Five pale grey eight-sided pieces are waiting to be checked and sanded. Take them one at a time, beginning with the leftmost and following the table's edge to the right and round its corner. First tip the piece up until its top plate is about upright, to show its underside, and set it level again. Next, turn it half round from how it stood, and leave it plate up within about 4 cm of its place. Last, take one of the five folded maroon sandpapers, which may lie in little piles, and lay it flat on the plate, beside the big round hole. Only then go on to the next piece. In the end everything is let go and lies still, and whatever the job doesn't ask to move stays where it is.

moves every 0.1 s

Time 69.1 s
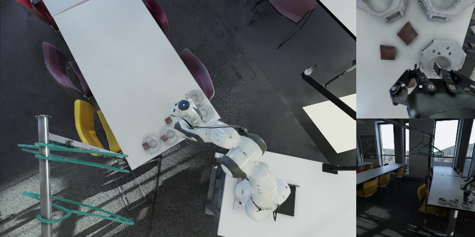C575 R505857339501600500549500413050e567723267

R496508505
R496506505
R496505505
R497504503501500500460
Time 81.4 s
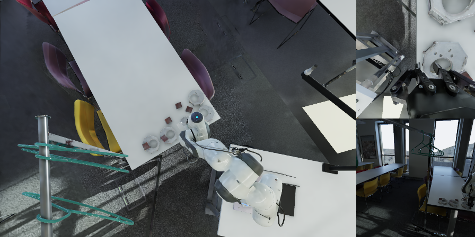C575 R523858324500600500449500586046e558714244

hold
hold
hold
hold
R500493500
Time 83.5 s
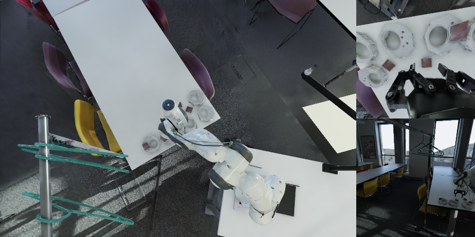C575 R483845338502600501410502457074e553727256

R477523514498482501500
R485519510498489501500
R489516507498494501500
R491513505499496501500
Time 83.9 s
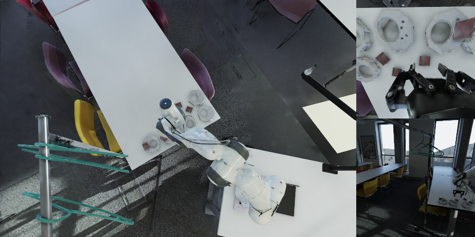C575 R480847341502600501415502448074e552732259

R493512504499497501500
R493512503499497501500
R494512503498498501500
R495511503
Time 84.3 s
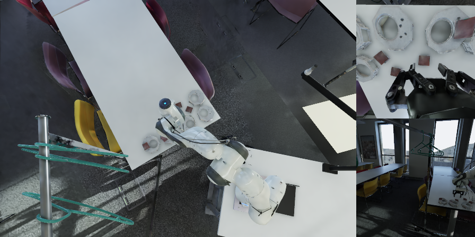C575 R479849341502600500415502447074e551733259

R496509503
R497505502
R498501500
R499498499
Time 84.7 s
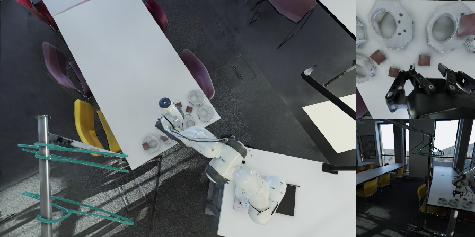C575 R478851342501600500416501446074e551736261

R500497498
R501498498
R501498498
R502499498
R502499498
R502499498
R502499498
R502499498
R502499498
R502499498
R501499498
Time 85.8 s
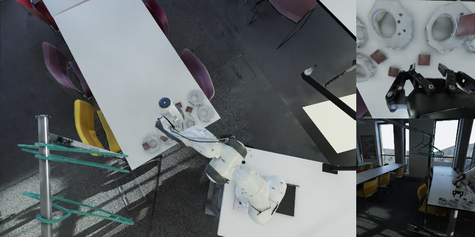C575 R478851342501600500416501446074e551736261

R501499498
R501499499
R500499499
hold
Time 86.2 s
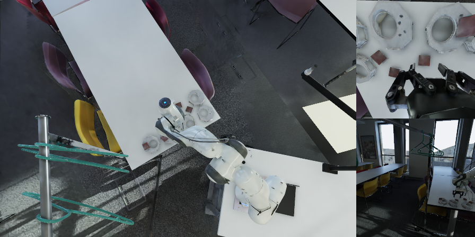C575 R478850341501600499416501446074e551735261

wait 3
R499503500
R500506501501501501500
R499512502
R498518503
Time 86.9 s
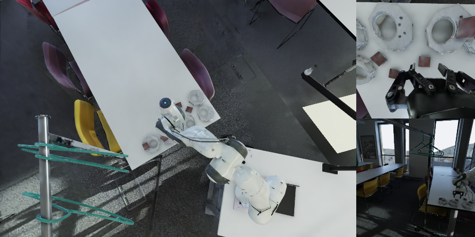C575 R479851341502600498415500447074e551735261

R496523505
R495529506
R494531507
R493532507
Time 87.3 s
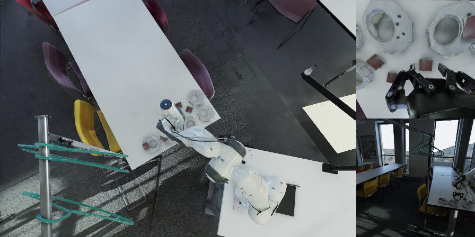C575 R480857340502600498415501447074e550737261

R492526508
R491521508
R491514509
R490510510
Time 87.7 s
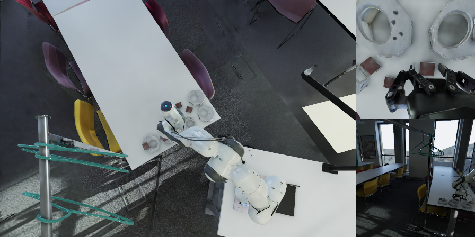C575 R480862340502600498415501447074e549740262

R490507510
R490507510
R492506509502501502460
R493505508502501502460
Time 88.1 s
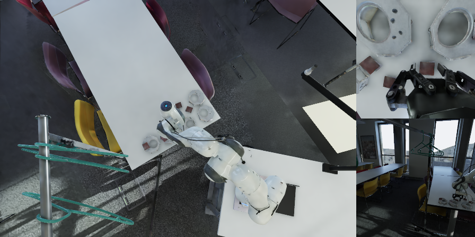C575 R480862340502600499415501447071e549740262

R494505507501501501460
R495505506501501501460
R495504506501501501460
R496505506501501501460
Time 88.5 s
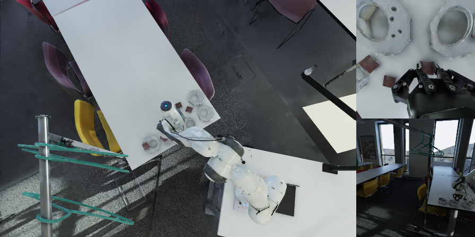C575 R479862340501600499415501447038e549740262

R497506505501501501462
R497506505501501501462
R497505504501500501461
R498505503
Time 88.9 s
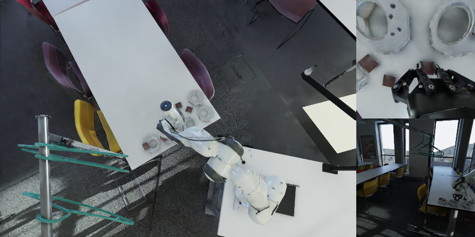C575 R479862341501600500415501447038e549741262

R499505502
R500505501
R500505501
R500505500
R500498500
R500492500
R501478500
R501464500
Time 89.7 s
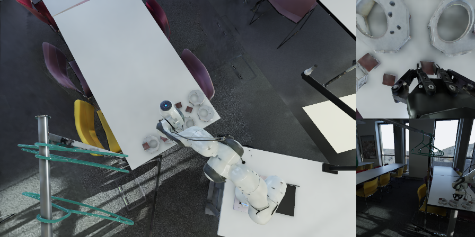C575 R478861342500600500415500447038e549740262

R503452498500499500490
R507445496499497499490
R519453490498487497490
R530463486498477497490
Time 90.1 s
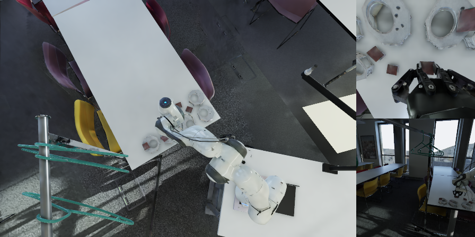C575 R476849344498600502418499443038e552735261

R546477480499461496490
R557486474499449496490
R562489471499442497490
R563489469500439499490
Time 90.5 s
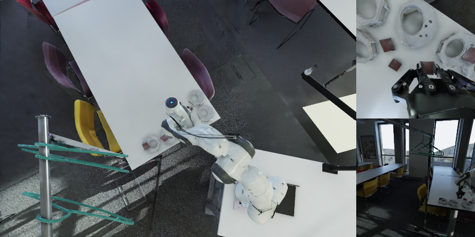C575 R488848341500600500452500412038e558727261

R558487469500444499490
R553486470500449499490
R544487473501458499490
R536489476501465500490
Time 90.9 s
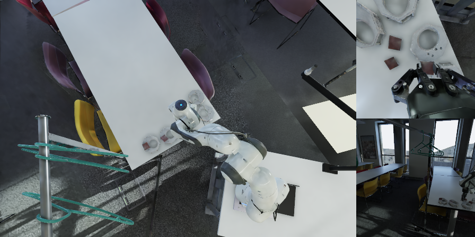C575 R501848336500600499497499400038e566719261

R527493481501475500490
R520497485501483500490
R515500489502489499490
R511503491502493499490
